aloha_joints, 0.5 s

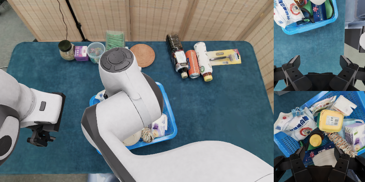R joints 23 -2 12 -132 1 131 5, 414 40 217, -1 1 -100, -28 -96 -1, 64. L joints 1 -41 0 -154 -1 113 45, 325 249 300, -1 -1 -100, -100 0 1, 85. Camera 226 -16 842, 38 2 -93, 5 -100 0
[0.015, -0.717, -0.008, -2.696, -0.012, 1.970, 0.789, 1.00, 0.409, -0.035, 0.203, -2.312, 0.025, 2.281, 0.091, 0.75]

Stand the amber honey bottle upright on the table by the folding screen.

[0.015, -0.717, -0.008, -2.696, -0.012, 1.970, 0.789, 1.00, 0.418, 0.030, 0.212, -2.268, -0.013, 2.298, 0.071, 0.75]
